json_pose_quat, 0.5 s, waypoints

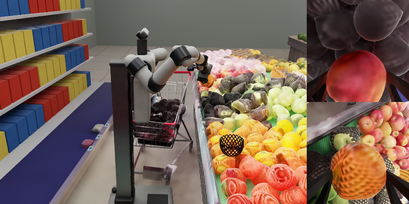R 425 125 140, 18 69 -70, 32 63 71, 75. L 21 511 -302, -5 4 -100, -56 -83 0, 79. Base. Camera 146 -1679 628, -3 94 -34, 100 3 0
{"right": {"position": [0.425, 0.125, 0.140], "rotation": [0.022, 0.187, 0.902, 0.387], "gripper": 0.075}, "left": {"position": [0.021, 0.511, -0.302], "rotation": [0.011, -0.955, 0.296, 0.031], "gripper": 0.079}, "base": [0.000, 0.000, 0.000]}

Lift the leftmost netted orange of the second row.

{"right": {"position": [0.422, 0.134, 0.134], "rotation": [0.025, 0.164, 0.906, 0.390], "gripper": 0.065}, "left": {"position": [0.019, 0.514, -0.313], "rotation": [0.014, -0.955, 0.295, 0.031], "gripper": 0.069}}
